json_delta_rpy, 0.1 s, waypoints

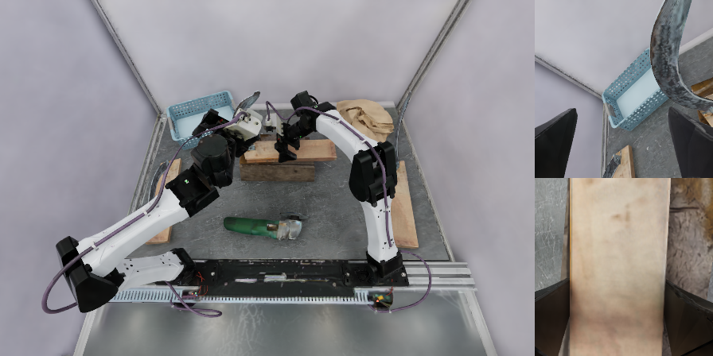R 422 -6 118, 0 71 -71, 100 1 1, 80. L 332 155 365, 100 -1 -3, -3 -77 -64, 86. Camera -113 13 855, 49 3 -87, 1 -100 -3

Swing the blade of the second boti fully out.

{"right": {"position": {"x": -2.9, "y": -2.9, "z": -9.3}, "rotation": {"roll": -2.2, "pitch": 1.9, "yaw": -0.6}, "grip": 0.46}, "left": {"position": {"x": 15.8, "y": -26.5, "z": 18.0}, "rotation": {"roll": 1.4, "pitch": -1.6, "yaw": 0.9}}}
